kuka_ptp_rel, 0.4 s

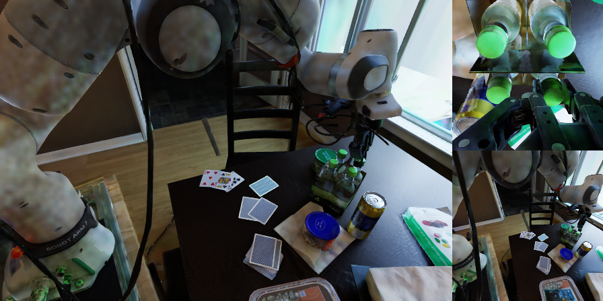R joints -17 50 8 -75 -21 128 77, 744 -189 162, 5 -19 -98, 97 24 0, 25. Camera 155 -425 624, 39 67 -63, 85 -53 -3

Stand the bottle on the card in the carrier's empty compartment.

PTP_REL {A1 0.23, A2 0.06, A3 -0.25, A4 0.16, A5 0.26, A6 -0.06, A7 -0.11}
GRIP(0.0)
